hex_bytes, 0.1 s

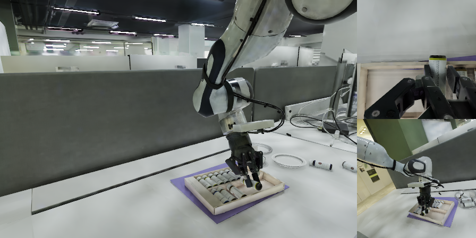R 227 350 587, 23 84 -49, -92 1 -40, 23. Camera 404, -1 23 97, 100 2 0

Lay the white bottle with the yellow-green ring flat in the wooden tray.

800800800800800800FE1
